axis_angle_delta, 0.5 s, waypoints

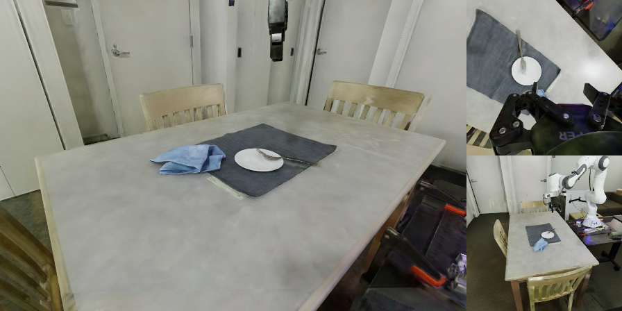R 470 140 282, -15 3 -99, -60 79 11, 88. Camera 160 525 314, 66 -59 -45, -65 -76 3

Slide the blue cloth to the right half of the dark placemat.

position: 16.3 11.2 -13.4; rotation: 0.00 -0.38 0.92 19.2
